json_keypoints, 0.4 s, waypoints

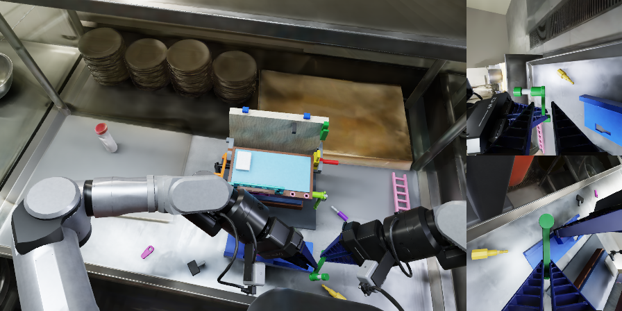R 303 -116 115, -23 64 -73, 48 73 49, 10. L 273 -78 134, -30 -80 -51, 4 53 -85, 27. Camera 95 54 851, 50 10 -86, 19 -98 0
{"right": {"points": [330.5, -192.4, 203.1, 296.1, -126.4, 107.9, 310.2, -104.7, 122.4]}, "left": {"points": [309.2, 18.4, 194.9, 273.5, -65.7, 113.6, 271.7, -90.3, 153.5]}}

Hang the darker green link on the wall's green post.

{"right": {"points": [330.6, -192.7, 203.1, 298.6, -123.0, 110.3, 308.1, -108.4, 120.1]}, "left": {"points": [304.1, 6.3, 186.0, 268.0, -77.2, 104.2, 266.1, -102.5, 144.9]}}
